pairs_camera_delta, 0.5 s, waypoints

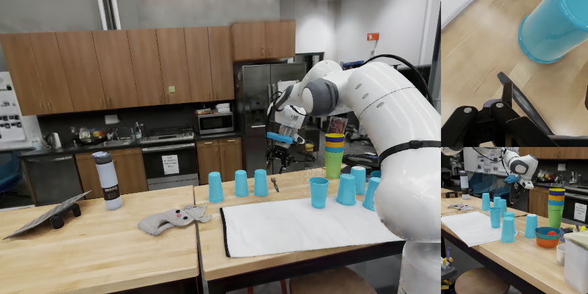R 267 117 1057, -33 95 3, -71 -26 66, 67. Camera 494, -9 -97 -25

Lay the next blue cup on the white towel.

position x=-15 y=-23 z=-24 rotation rx=-11.7 ry=+19.1 rz=+14.4 grip=+16
